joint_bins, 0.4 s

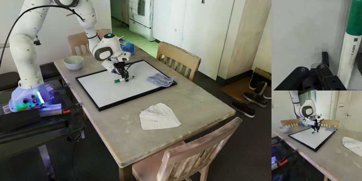R joints -4 32 2 -133 4 182 -8, 575 -23 26, 28 0 -96, -1 100 0, 43. Camera -48 -1231 822, 42 72 -55, 86 -51 0

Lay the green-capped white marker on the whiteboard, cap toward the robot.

128 82 127 108 127 101 129 231
